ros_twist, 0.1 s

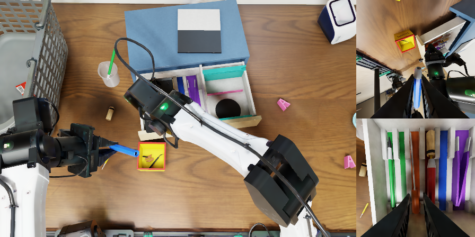R 324 74 87, 36 4 -93, 15 -99 1, 23. L 209 185 210, 27 -61 -74, 91 -9 41, 14. Camera 33 39 898, 33 0 -94, 0 -100 0

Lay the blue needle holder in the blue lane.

right_twist: {linear: {x: -0.003, y: 0.008, z: 0.102}, angular: {x: 0.04, y: -0.04, z: 0.00}}
right_gripper: {position: 0.022}
left_twist: {linear: {x: 0.073, y: -0.015, z: -0.026}, angular: {x: 0.26, y: -0.47, z: -0.48}}
left_gripper: {position: 0.000}
